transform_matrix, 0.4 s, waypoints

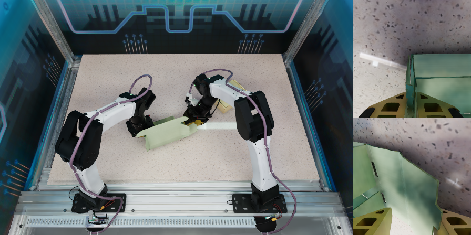R 331 -49 28, -30 47 -83, 28 -79 -54, 37. L 278 150 40, 1 -6 -100, 36 -93 6, 7. Camera -167 7 946, 50 0 -86, 0 -100 0
right matrix: 0.913 0.279 -0.299 0.331 0.395 -0.791 0.467 -0.049 -0.106 -0.544 -0.832 0.028; gripper: 0.037
left matrix: 0.935 0.355 0.006 0.278 0.355 -0.933 -0.057 0.150 -0.015 0.055 -0.998 0.040; gripper: 0.007

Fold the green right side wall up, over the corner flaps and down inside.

right matrix: 0.914 0.292 -0.282 0.334 0.399 -0.781 0.481 -0.045 -0.080 -0.552 -0.830 0.044; gripper: 0.038
left matrix: 0.927 0.374 -0.041 0.276 0.373 -0.928 -0.011 0.146 -0.042 -0.005 -0.999 0.038; gripper: 0.005
